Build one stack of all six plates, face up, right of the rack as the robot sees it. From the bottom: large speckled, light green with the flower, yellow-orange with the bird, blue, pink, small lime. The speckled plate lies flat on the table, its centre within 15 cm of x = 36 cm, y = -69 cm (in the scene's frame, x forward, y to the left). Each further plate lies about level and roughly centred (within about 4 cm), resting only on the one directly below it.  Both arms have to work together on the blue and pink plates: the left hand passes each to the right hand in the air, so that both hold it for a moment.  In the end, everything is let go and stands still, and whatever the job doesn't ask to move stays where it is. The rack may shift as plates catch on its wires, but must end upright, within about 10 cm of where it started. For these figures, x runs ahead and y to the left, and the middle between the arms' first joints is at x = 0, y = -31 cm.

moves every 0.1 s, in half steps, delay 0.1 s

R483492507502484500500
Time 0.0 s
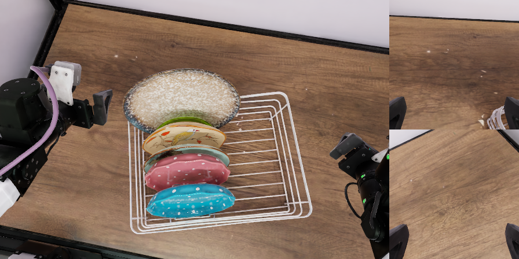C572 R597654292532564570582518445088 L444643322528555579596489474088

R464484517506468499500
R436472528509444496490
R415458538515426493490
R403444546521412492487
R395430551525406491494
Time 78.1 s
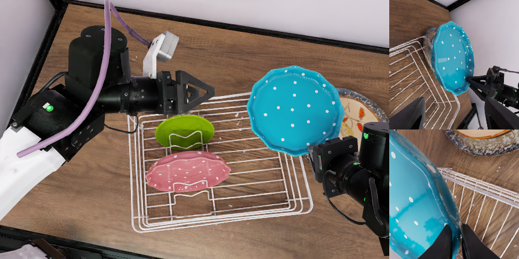C572 R571642286491583555519556419008 L505611304588542521547423458051

R634498521505498507493 L432600415535548581494
R625508528508494509493 L427598411539548582500
R611532531512492508493 L427590409545548581500
R601550533514492508493 L425588408547550579500
R573560536518492507493 L421594413549548579500
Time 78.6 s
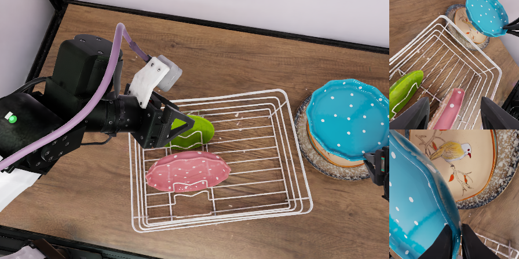C572 R597651284493587548512549414008 L497616294574563521556458428045

R552564539519490507493 L416610418547546581500
R527554536519490507493 L419624425539542580500
R512538534520492509493 L424624437534536577500
R502510534522494508493 L437610452522528567500
R498492533524494508493 L445600463515522558500
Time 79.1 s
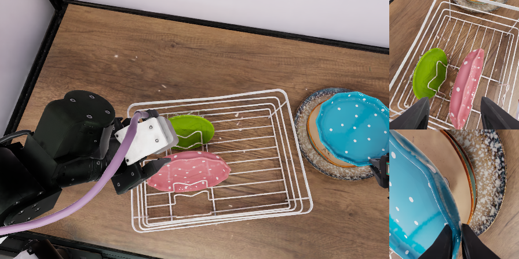C572 R608665285493588546514547413008 L487621281559574532542505410045

R493482532522496508493 L457586475502514546500
R491484528520496511493 L466582480493508538500
R490486524518498511493 L472576481488506533500
R488488523517498513493 L476574478483504529500
R489488520514498512493 L478574478483504528500
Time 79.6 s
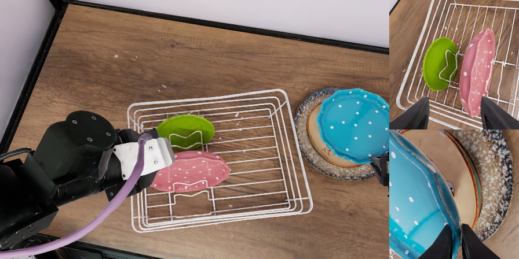C572 R608665286493586550515550415008 L484624280552576538536521409045

R491488516512498510493 L479574475481504528500
R490490512508500509493 L480568477482504526500
R491494508505500507493 L485548482485502519500
R494498501 L490532490490500512500
L493516495493500507500
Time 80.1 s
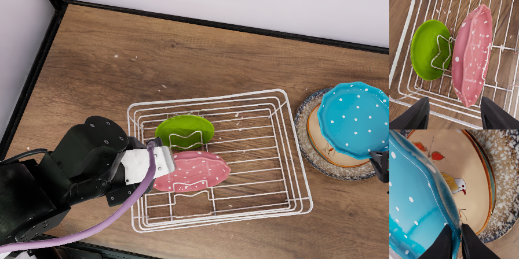C572 R607664289489583555514556418008 L481631277545583532532518407045

L498504498
hold
L502494502
L504492501
L505492503
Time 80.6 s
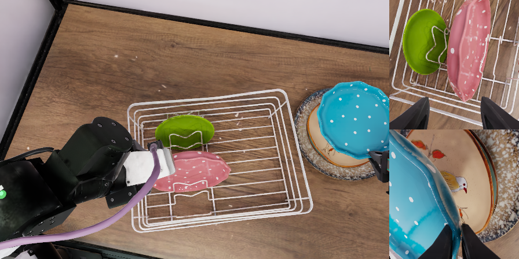C572 R607664289488582555513557419008 L480634276542586530532517407045

L505492503
L505492503
L505492503
L505492503
L505492503
R500516498494504501493 L516516511504498497494
R498530498489510504493 L530542521504496497494
R497544496487514504493 L539564527
R498556498483516505493 L540584529
R500558500486512502493 L536578530
R501554504490508500493 L534564529501494496500
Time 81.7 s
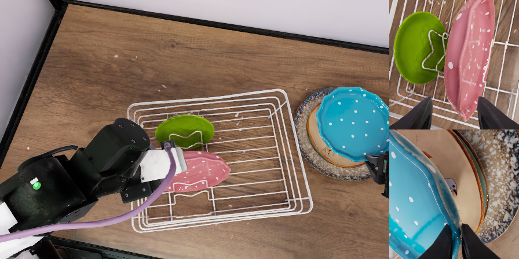C572 R607669287488585551506552415008 L485642279542586530531517407040

R501540508497504496493 L527546524503496495500
R502530510 L519538517503496495500
R502518512501500494493 L512526510
R502510514501500494493 L505522505
R502504512499500494514 L500518502
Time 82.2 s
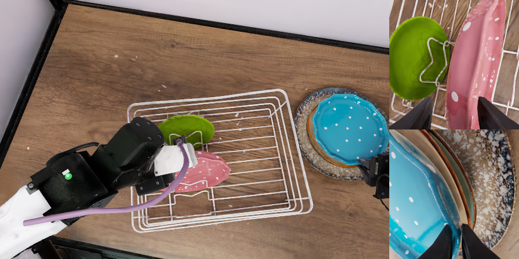C572 R607675287488586550503551414008 L490647283544584532532519407040

R501500508499500494508 L498520498
R500494502497500496509 L495522497496496503500
R499490492493500497500 L495522497496496503500
R499492492493500497500 L493520497496496503500
R499492492493500497500 L496512499
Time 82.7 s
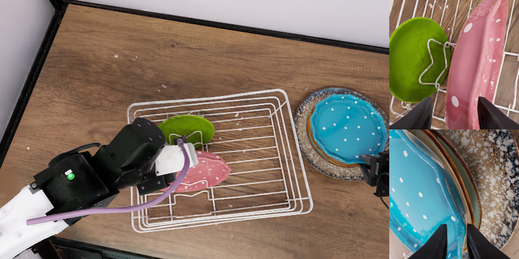C572 R607674288489585552504552415017 L490649283544584532532518407040

R499492492493500497500 L498504498
R499492492493500497500
R497492492493500497500
R499492492493500497500
R499496492495500497500
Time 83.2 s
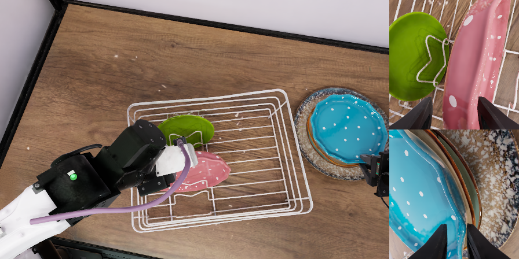C572 R607673288489585551504552415017 L490650283543585532533518407040

R499502494
R499506496
R500506498
R500506498
R500504498
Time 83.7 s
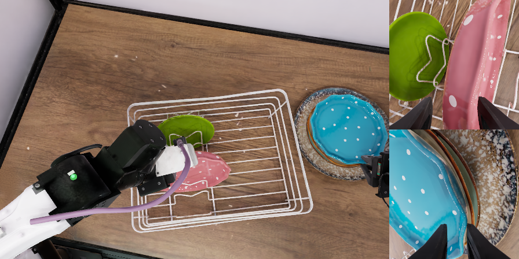C572 R607673287490586550504551414017 L489650283543585532533518407040

R500504500
R500504500
R500504500
R500504500
R500504500
hold
R500504500
hold
R503492491 L500500500500500500460
R503478483 L500500500500500500460
R503456471 L500486490511500502477
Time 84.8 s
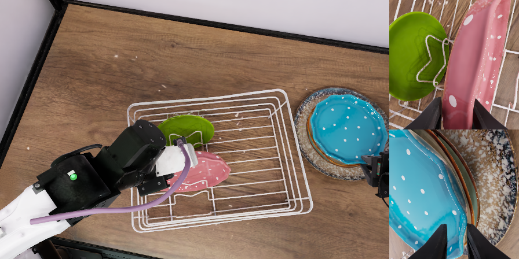C572 R607673287490586550505551414017 L490650282543585531533517407021

R505436459 L501474484521500504482
R492424446496502503509 L501456484527500503482
R482428434491502508509 L500442490525498502482
R463436427488502510512 L497426505518496499490
R452440423486502513507 L498406513515496495490
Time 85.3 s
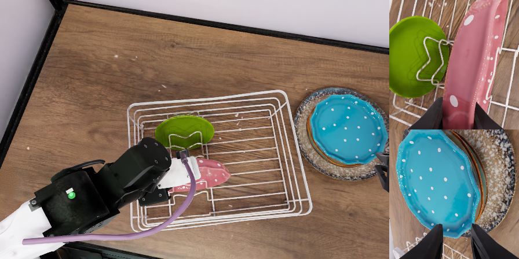C572 R607658284493583555509555417026 L490648279540584537530527408019

R452450425486504513509 L501380526511496492490
R453456431484504513505 L508358535508498488490
R461474444484504513505 L525346550505500483490
R469486453484504513500 L535348559499500482490
R477504461484504513500 L542374553497502482490
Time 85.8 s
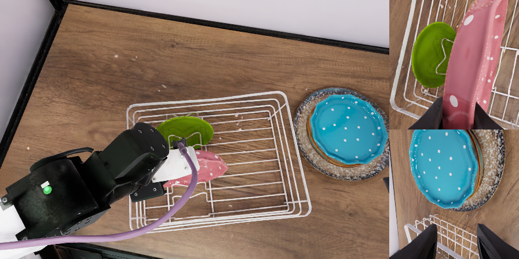C572 R602645277493583555509556417036 L488634281536585538531527409019

R482510469486504513500 L545396547497502484490
R488512476488506510500 L535426526499504486490
R488512480490506510500 L525444514501504486490
R491510481490504510500 L516452509505504485490
R491510481490504510500 L516450511507504482490
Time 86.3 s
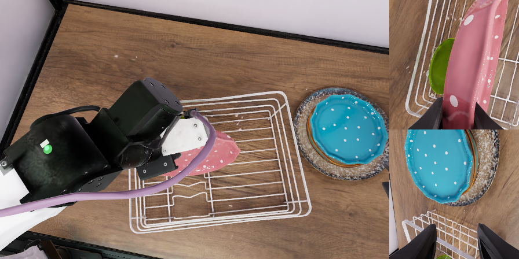C572 R600645275492584553508554416037 L492625287535588533532522408019

R491510483491504508500 L521446517511504480490
R496508489493504507500 L524444518513502479490
R499506492497504505500 L524446518513502479490
R501504496 L521454517511502484490
L517470513508502486490
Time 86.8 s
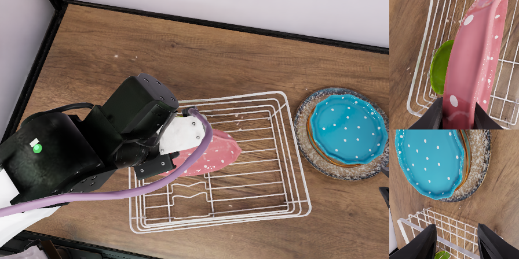C572 R599645272490586550505551414037 L493621287538586534532522408019

L510484508505500493490
L505494503
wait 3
R482496503502498498500 L507502507490492490490
R462488505504496497500 L517504513478484480490
R434478508507492495500 L531506523461472464490
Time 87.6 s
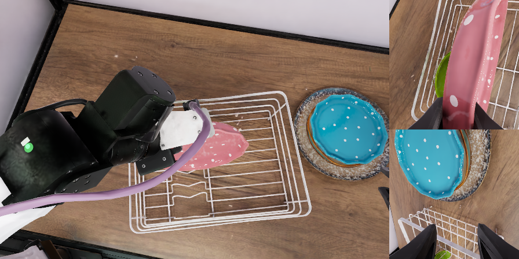C572 R598645272489586550505551414037 L495618289543584535533522408019

R412472510509490492500 L542510531447462453490
R404472509509490492500 L554514531437458444490
R409474512508492490500 L561514526432456439490
R413478514508496490500 L566514517429456433490
R417480515508498490500 L571520512425458432490
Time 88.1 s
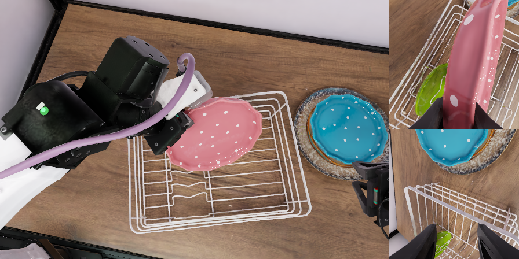C572 R577637274484582555517557420037 L501620297558578525557483420019

R418476517510500490500 L574536503421458433490
R420474518510500490500 L575544499419460433490
R420470520512500490500 L579548500421460431490
R423460524516500489500 L582546502424458428490
R432454528518502489500 L582536524433462431490
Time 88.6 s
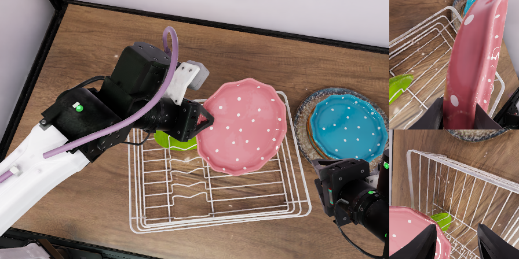C572 R557635275482582555527558423037 L510632299575564516564436457019

R439452531519504491500 L581526544444468435490
R459464532515506491500 L572508552462480446490
R471474530513508492500 L557502549474488456490
R490482526511508494500 L533494527485496470490
R498484523511508494500 L518486511492502477490
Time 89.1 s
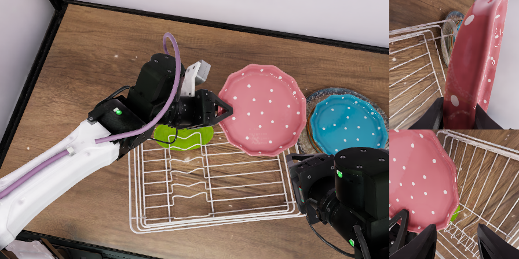C572 R547630276483579559531561427037 L520639307585550518553416486019

R504486522509508496500 L510484498497506484490
R504486520509506494500 L511484492498508486490
R501486518508504497500 L508490490498508488490
R501488518507504495500 L506492491498506490490
R499488516508502497500 L505494493501506492490
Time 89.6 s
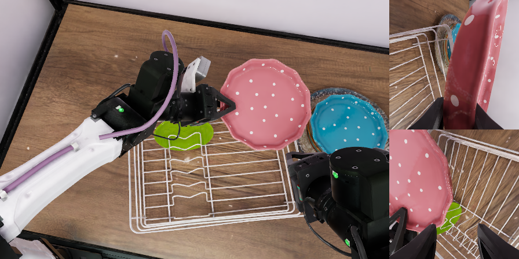C572 R547629277485578560529562427037 L521638309587546518548413488019

R500492512506502497500 L503500495499504496490
R501496506 L499504496
L498506498
L496506501
L496506501
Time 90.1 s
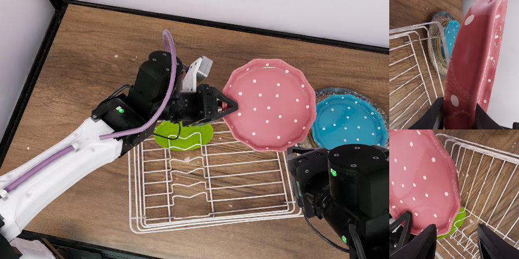C572 R547628279487577563530563429037 L522637308589543515544411487019

L498504500
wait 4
R500526520499498506500
R501552540500498512500
R497568551498498513500
R495578552497498509500
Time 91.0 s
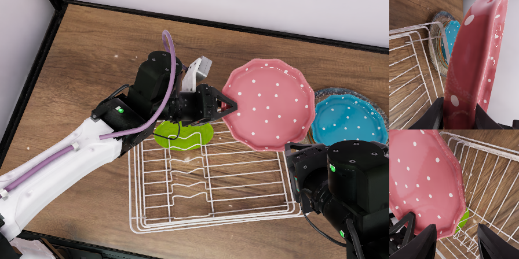C572 R547632283485576563527564428037 L522637308589543516545411487019

R489558541
R492538532
R497524517
R501518508
R504520501
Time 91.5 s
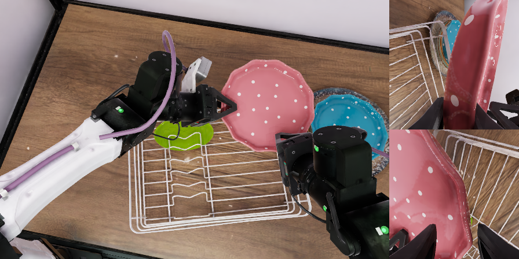C572 R545637289483575564526566429037 L522637308589543515545412488019

R506522497
R505524495494498499500
R507522495493498497500
R506514497
R504508497
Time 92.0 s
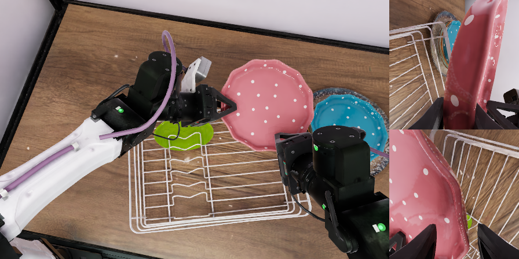C572 R545639289482576563526565429037 L522637308589544516546412488019

R501504496
hold
hold
R500500498500500500463
R500500498500502500463
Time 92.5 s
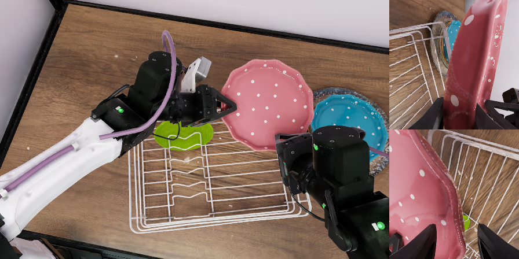C572 R545640289482576562527565429030 L522637308589544516546412488019

R500500498500502500478
R500496500500502502491
R500498500500502502491
R500498500500502502491
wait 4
L500498500502500498540
L500498500502500498540
L500500500502500500535
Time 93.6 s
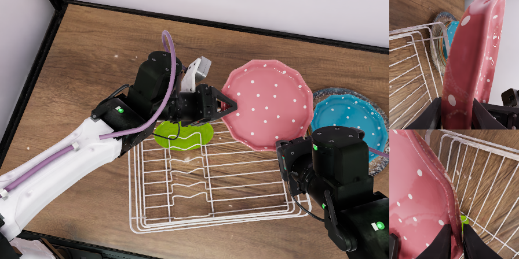C572 R546642287483578560526562426009 L523635309590541516543411486055

R497484509508498499491 L493516497495498505500
R498482511508498499491 L493516497495498505500
R498482511508498499491 L493516497495498505500
R500482510508498499491 L493516497495498505500
R500482510508498499491 L472506493495498505500
R500482510508498499491 L449496489495498505500
R530482511506500499491 L413478481495498505507
R561482511504504499491 L382462478495500505507
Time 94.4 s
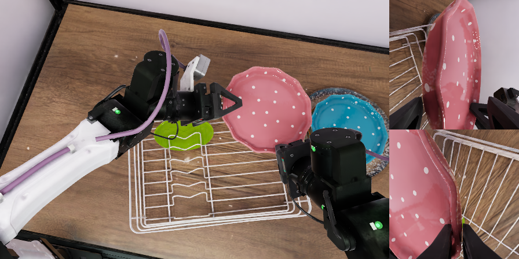C572 R546643287483579559527562426009 L520634308590540517542411486058

R610480513500508502491 L358462477493502507516
R639474514501510506491 L347482473488504512512
R646468512501506508491 L359510471480506516516
R641464515503502508491 L374524466475506517509
R628476520504496509491 L407534466474508515510
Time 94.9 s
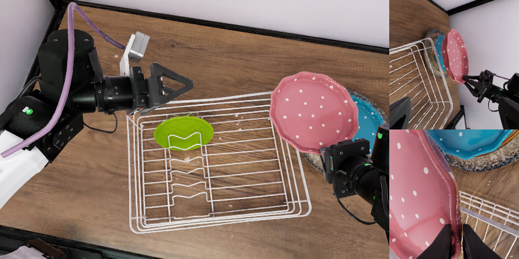C572 R573644286493584555517555418009 L494615308591535524539410479081

R619492519504490511491 L431530468476510512500
R607524517504490511491 L461524473479510508500
R596546515504488511491 L480520477483508507500
R568556518508488511491 L491522481483506505500
R549558526514486510491 L493522485485504505500
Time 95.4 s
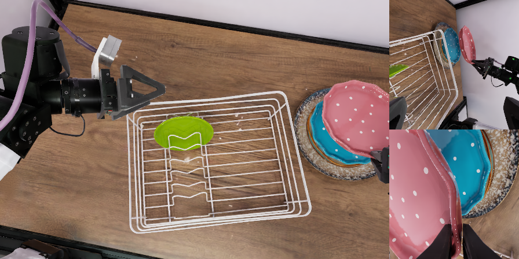C572 R601652285496588547511548413009 L484616305590539520542411483087

R524544530520486509491 L494520489487504504500
R508534531520486511491 L494518491487502504500
R495514529520488511491 L495518493487502504500
R487496529520490511491 L495518497489500504500
R484488525521492513491 L496518499488500502500
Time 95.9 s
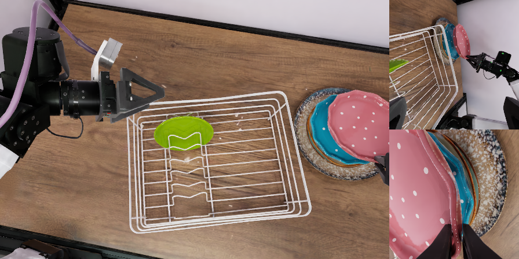C572 R609662286495588546513547412009 L484616303590540517543411484087

R482486522519492513491 L498518502492500501500
R479488520517492513491 L499514504494500501500
R479488518515492514491 L501510504
R480488516515494514491 L500504502
R482488513512494512491
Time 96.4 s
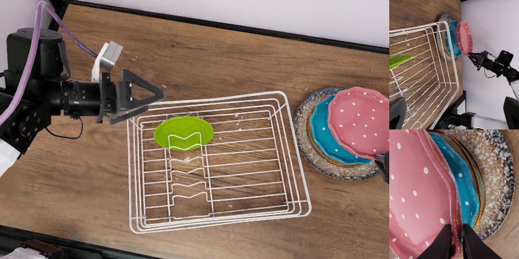C572 R609662287494587549514550414009 L483618303590542516544411488087

R486490511510496510491
R487492508505496507491
R491492506505498505491
R494496501
R498496500
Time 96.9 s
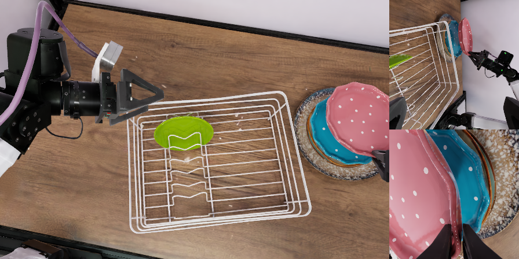C572 R607661289489584553514554417009 L483619303590542516544411488087

hold
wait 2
R502512498499494496491
R504524497501488492491
R506540497500484488491
R506550499499478486491
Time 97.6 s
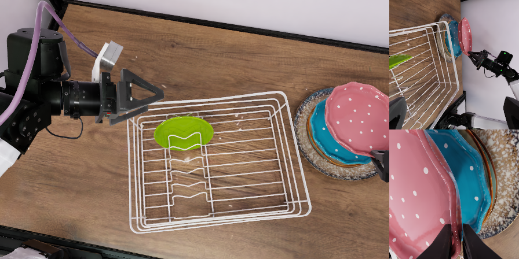C572 R607662289489584554516555418009 L483619303590542516544411488087

R507552503500482488491
R507554505500486490491
R507548505501492492491
R507540503499494494491
R507528505499496496491
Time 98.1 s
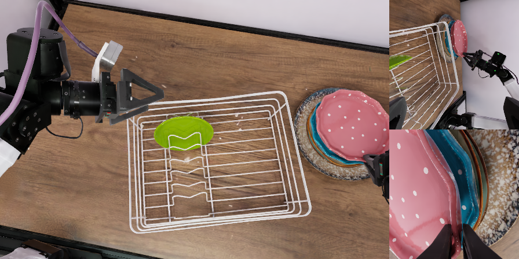C572 R607670288488584553524554419009 L483618304590541516544411487087

R507518505
R507512503499496496514
R504508499498496498508
R503504493496498499509
R501502484492498499500
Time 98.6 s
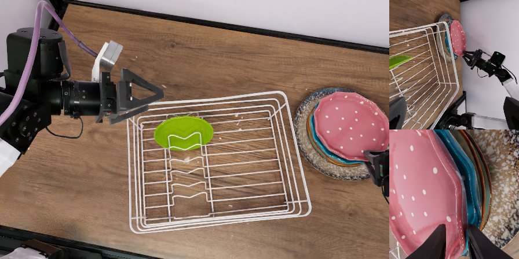C572 R608670289489582556525557421019 L483618304590541516543411487087

R499502484492498499500
R497502484491498497500
R496502487491498497500
R494504487491496497500
R496506487489498498500
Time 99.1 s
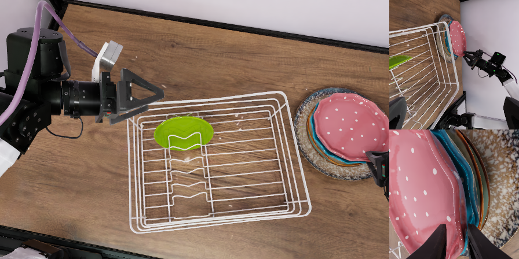C572 R609669289489582556525557422018 L483618304590541516543411487087

R496508487490498500500
R496506487490498500500
R498506486492500499500
R500504490494500499500
R501504492
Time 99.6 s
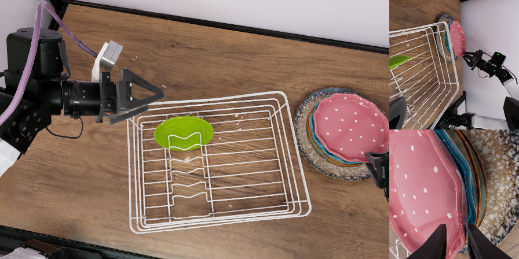C572 R608669288488583555526556421018 L483618304590541516543411487087

R501504496
R501504496
R501504496
R501504496
R501504496
R499504496
R500504498
R500506498
R500506498
R500506498
R503484483 L490502500
R505462469 L480502500
R482434467503482491505 L458502502
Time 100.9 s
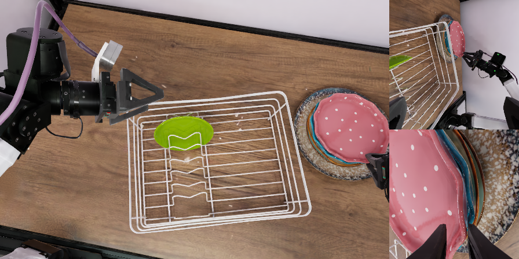C572 R608669287489583554526555421018 L483618304590541516543411487087

R458414469509464482505 L443502498
R422424484514442475506 L434502494
R400444496515428471500 L435498489
R382464509515420469500 L445494486500506500500
R381474515514416467500 L453492486500508500500
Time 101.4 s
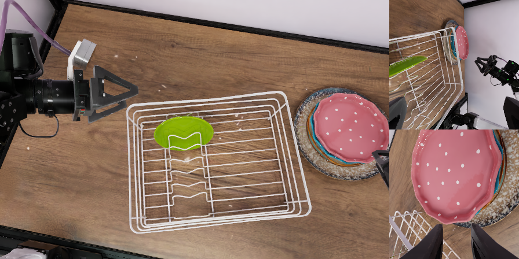C572 R600652285488579560552556436025 L471619306589541519544411489087

R383478517516418465500 L465496488498508500500
R385478519518418462500 L476498490496508499500
R386478520522418462500 L488496490496506499500
R386478522523418459500 L498494488498506498500
R387484524525420459505 L503492491
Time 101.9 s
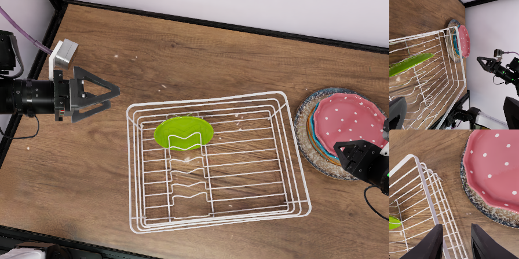C572 R577646289474576560586546479025 L464619305589542518544411488087

R387486528527420459505 L503492493
R390490532529420456500 L503490495
R391494538529422456500 L503490495
R390508542529422456500 L502492498
R388522543527422457500 L502496498
